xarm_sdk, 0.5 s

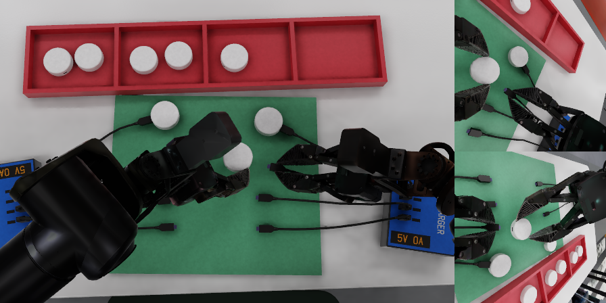R 445 -94 50, 15 73 -67, 98 -21 0, 12. L 462 -16 51, 31 -53 -79, -86 -51 0, 48. Camera 298 4 842, 21 -1 -98, 1 -100 1
right.set_servo_cartesian([445.2, -93.6, 49.9, -179.9, -48.0, 77.9])
right.set_gripper_position(105)
left.set_servo_cartesian([462.5, -15.6, 50.8, 179.8, -38.0, -59.5])
left.set_gripper_position(435)

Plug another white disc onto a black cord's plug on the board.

right.set_servo_cartesian([445.2, -93.7, 49.9, -180.0, -48.0, 77.9])
right.set_gripper_position(10)
left.set_servo_cartesian([458.9, -29.8, 50.5, 179.7, -38.1, -59.5])
left.set_gripper_position(303)
